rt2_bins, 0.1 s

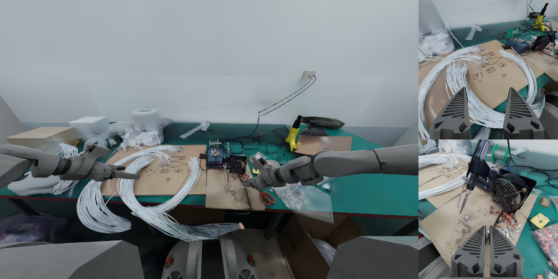R 343 -192 46, 51 36 -78, 58 -81 0, 11. L 333 419 144, 61 -36 -71, -50 -87 0, 119. Base. Camera -129 24 586, 88 -2 -47, -2 -100 1

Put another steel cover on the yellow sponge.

0 127 130 127 129 127 126 233 128 128 128 128 128 128 2 128 128 128
